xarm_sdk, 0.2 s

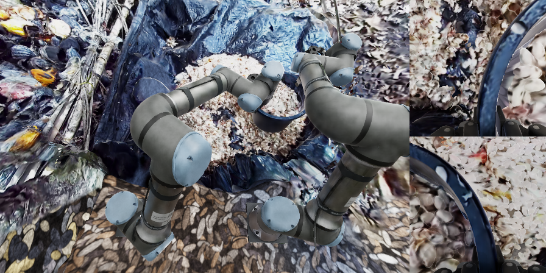R 654 -476 273, 22 26 -94, 55 -83 -10, 19. L 492 -249 256, 19 -2 -98, 55 -83 12, 21. Camera -150 -32 1099, 50 3 -87, 4 -100 -1
right.set_servo_cartesian([653.7, -475.6, 273.5, -173.9, -18.7, 31.7])
right.set_gripper_position(188)
left.set_servo_cartesian([492.1, -249.3, 255.6, 172.9, -8.3, 34.4])
left.set_gripper_position(205)

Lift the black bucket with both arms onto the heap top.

right.set_servo_cartesian([661.7, -476.5, 286.3, -172.9, -18.7, 31.8])
right.set_gripper_position(0)
left.set_servo_cartesian([501.6, -253.1, 271.9, 173.5, -8.1, 34.3])
left.set_gripper_position(0)
